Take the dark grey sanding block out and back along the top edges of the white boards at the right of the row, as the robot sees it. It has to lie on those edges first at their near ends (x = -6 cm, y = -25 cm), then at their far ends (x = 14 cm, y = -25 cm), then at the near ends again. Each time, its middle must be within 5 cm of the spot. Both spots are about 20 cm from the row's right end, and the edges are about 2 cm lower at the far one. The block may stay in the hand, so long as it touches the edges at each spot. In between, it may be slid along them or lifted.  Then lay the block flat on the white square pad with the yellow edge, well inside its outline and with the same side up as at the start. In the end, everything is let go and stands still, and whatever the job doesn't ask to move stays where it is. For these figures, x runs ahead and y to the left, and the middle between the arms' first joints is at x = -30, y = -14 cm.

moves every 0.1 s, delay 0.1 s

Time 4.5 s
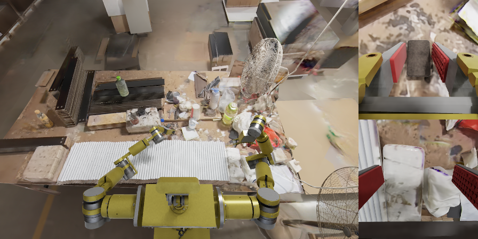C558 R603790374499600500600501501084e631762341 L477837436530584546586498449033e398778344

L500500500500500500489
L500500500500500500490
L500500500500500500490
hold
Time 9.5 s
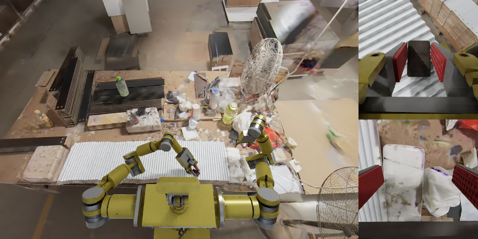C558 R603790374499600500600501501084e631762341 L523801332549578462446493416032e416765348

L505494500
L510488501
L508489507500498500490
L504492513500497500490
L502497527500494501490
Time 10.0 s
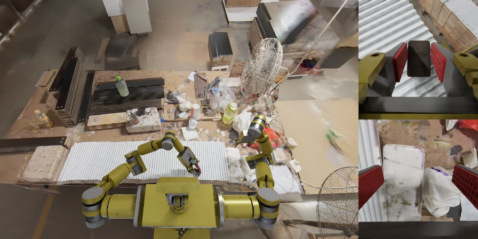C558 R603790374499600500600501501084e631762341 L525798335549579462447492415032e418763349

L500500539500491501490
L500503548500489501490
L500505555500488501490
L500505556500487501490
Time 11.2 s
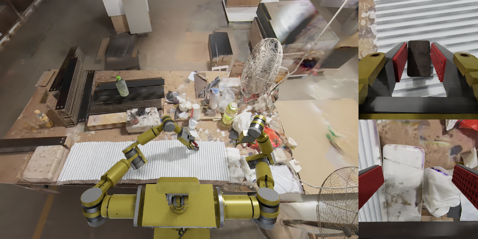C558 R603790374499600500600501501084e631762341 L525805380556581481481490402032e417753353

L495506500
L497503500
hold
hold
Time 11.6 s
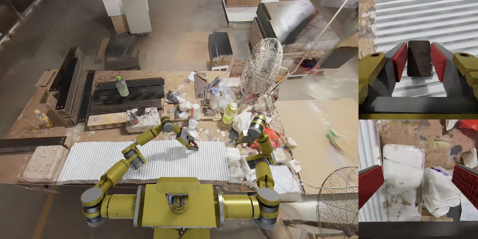C558 R603790374499600500600501501084e631762341 L524805380557580482481492402032e416753353

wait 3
L505495500
L510488500
L507488494500502500490
L504489487500503499490
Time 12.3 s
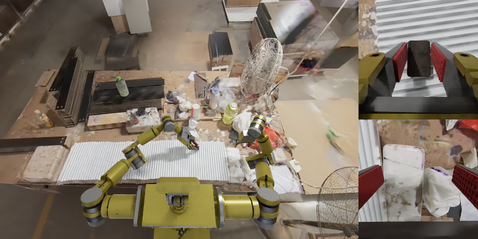C558 R603790374499600500600501501084e631762341 L526803379556581481480491402032e417752353

L502491474500506499490
L500494462500509499490
L500495452500511499490
L499495445500512499490
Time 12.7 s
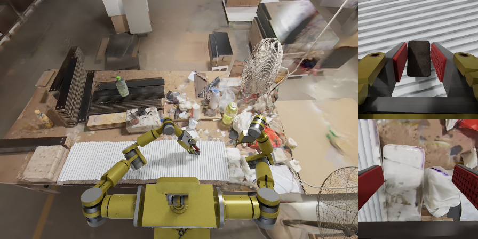C558 R603790374499600500600501501084e631762341 L526799363555580474468491406032e417755353

L500495445500512499490
L500497446500513499490
L500498454500511499490
L500499461500508499490
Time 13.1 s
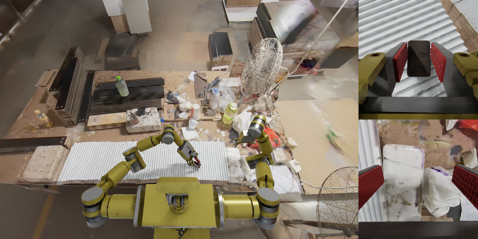C558 R603790374499600500600501501084e631762341 L526798341550579465451492413032e416759351

L499503473500506499490
L497506484500504499490
L495506492
L494507498
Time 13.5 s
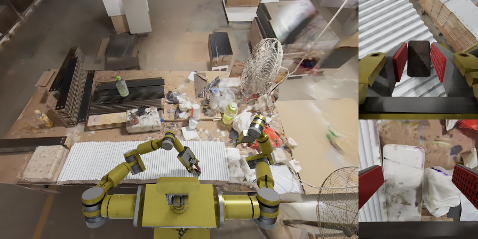C558 R603790374499600500600501501084e631762341 L524799332549578461446492416032e416763350

L494507500
L495506500
L498503500e502507496
Le504506496
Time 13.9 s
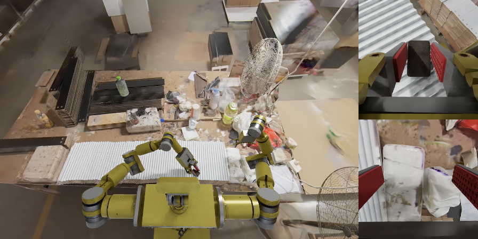C558 R603790374499600500600501501084e631762341 L523801332549578461446493416032e414765349

hold
hold
hold
L504495500
L509489501
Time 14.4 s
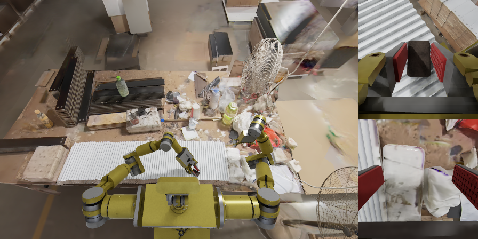C558 R603790374499600500600501501084e631762341 L523800332549578461446492416032e416765349

L505486511
L500484520
L495488538501493501490
L492493552501487501490
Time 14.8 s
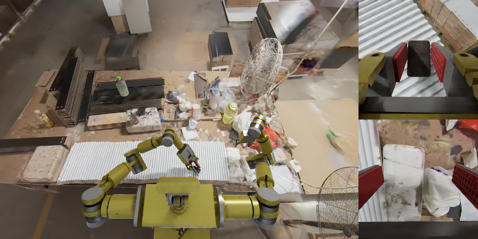C558 R603790374499600500600501501084e631762341 L524795341550579463449492414032e416760351

L491499560501480501490
L491502564501474502490
L490504565501470502490
L490504565501467502490
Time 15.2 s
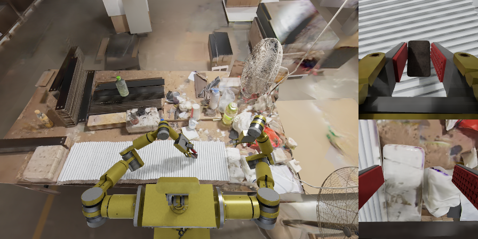C558 R603790374499600500600501501084e631762341 L520796373558581490493492401032e410758353

L490503564502466503490e490499502
L490503564502466503490
L490507564502468502490
L491510562501469502490
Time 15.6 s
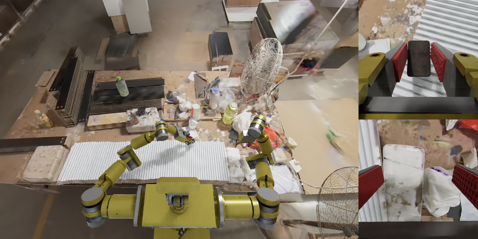C558 R603790374499600500600501501084e631762341 L516798399554582518539494408032e409758353

L492518558501473502490
L494526555501477502490
L497539541500485502490
L500548527501492501490
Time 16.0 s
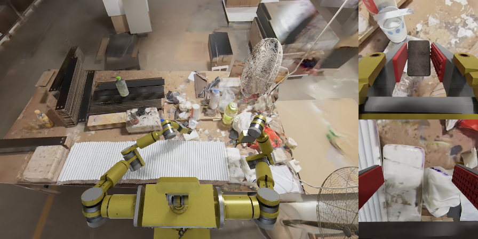C558 R603790374499600500600501501084e631762341 L514809422542583536569496427032e416758352

L500553519500496501490e512517489
L502554514
L503542508
L501530504
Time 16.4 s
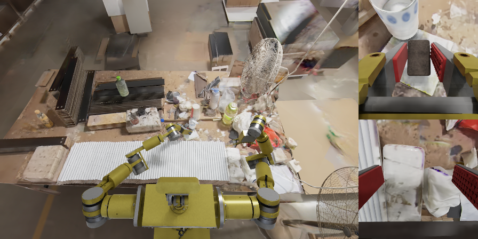C558 R603790374499600500600501501084e631762341 L515831429540584537571497430032e421762349

L501518502
L500510500
L500504500
hold
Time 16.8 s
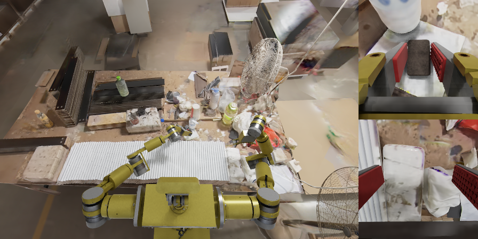C558 R603790374499600500600501501084e631762341 L515835430540584537571497430032e422763347

hold
hold
L500500500500500499515
L500500500500500500515
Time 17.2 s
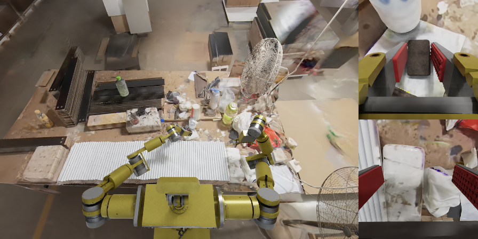C558 R603790374499600500600501501084e631762341 L515836430540584537571497430038e422763347

L500501500500500500512
hold
hold
hold
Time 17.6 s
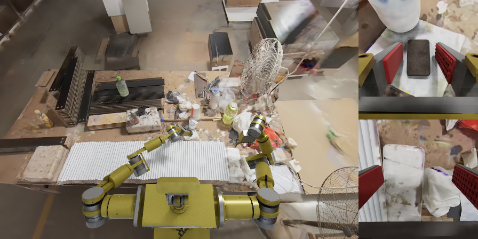C558 R603790374499600500600501501084e631762341 L516836430540584537571497430045e422763347

hold
L499494499
L499488498
L497478497
L495469495
L493467494
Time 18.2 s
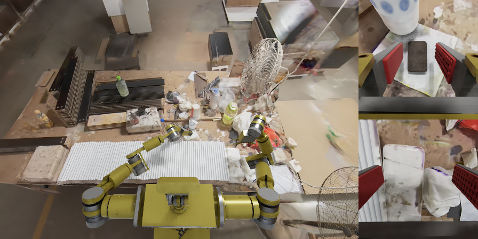C558 R603790374499600500600501501084e631762341 L514825427540584537571497429045e419763349

L492467493
L494476495
L497485497
L498493499
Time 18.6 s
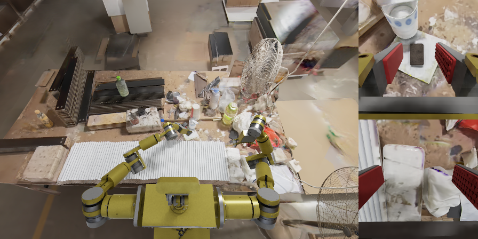C558 R603790374499600500600501501084e631762341 L511816425541584537571497429045e416762350

L500498500
hold
hold
hold
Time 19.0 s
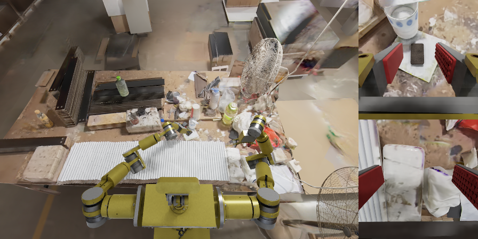C558 R603790374499600500600501501084e631762341 L511816425541584537571497429045e415761350

hold
hold
hold
hold
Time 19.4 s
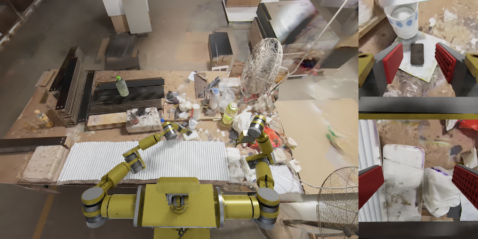C558 R603790374499600500600501501084e631762341 L511816425541583537571497429045e415761350

hold
hold
hold
hold
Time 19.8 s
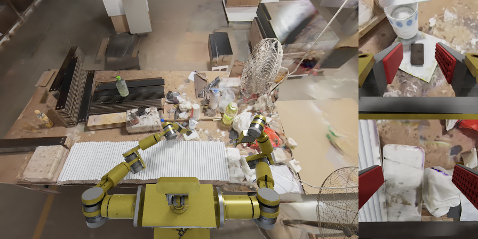C558 R603790374499600500600501501084e631762341 L511816425541583537571497429045e415761350

hold
hold
hold
hold
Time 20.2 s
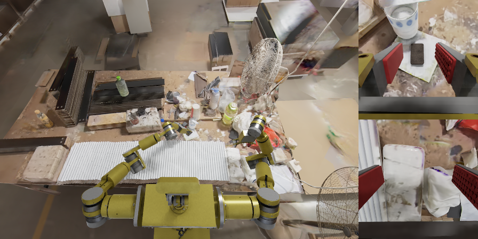C558 R603790374499600500600501501084e631762341 L511816425541583537571497429045e415761350

done
